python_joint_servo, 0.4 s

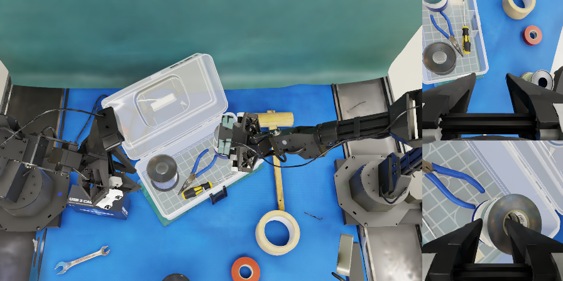R joints -9 3 39 -51 18 38, 120 -67 89, 33 52 -78, 94 -13 31, 26. L joints -14 -31 28 14 52 -44, -45 141 297, 1 -66 -75, -91 -32 27, 36. Camera -282 2 1018, 40 -2 -91, -2 -100 2
right.servo_j([-0.164, 0.056, 0.676, -0.890, 0.315, 0.670])
right.gripper.move(0.026)
left.servo_j([-0.246, -0.543, 0.495, 0.247, 0.900, -0.766])
left.gripper.move(0.036)

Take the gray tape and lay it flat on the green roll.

right.servo_j([-0.165, 0.056, 0.676, -0.888, 0.312, 0.676])
right.gripper.move(0.037)
left.gripper.move(0.037)
